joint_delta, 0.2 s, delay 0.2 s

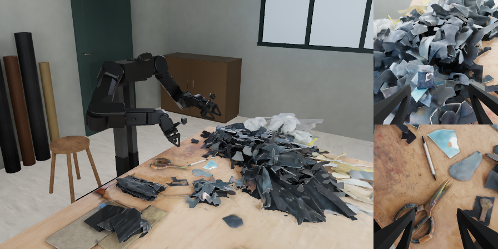R joints -55 50 72 -103 -66 3 60, 437 -182 150, 27 33 -90, 79 -61 2, 59. L joints 12 -37 -32 119 25 42 -50, 446 241 181, 87 -1 -50, -1 -100 -1, 82. Camera 1361 -1484 835, -52 78 -34, 83 55 0

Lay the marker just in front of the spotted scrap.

R500503499498498500500501 L500500500500500500500501
